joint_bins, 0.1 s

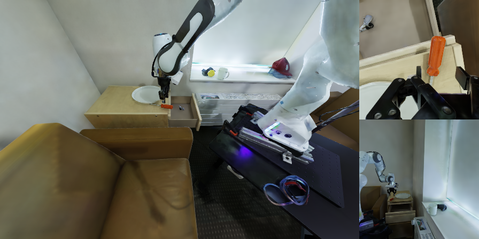R joints 33 40 -7 -104 6 143 -13, 578 287 274, -1 -1 -100, -56 83 0, 58. Camera 105 628 682, 48 -50 -72, -69 -73 5

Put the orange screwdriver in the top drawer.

127 133 129 130 128 131 129 174
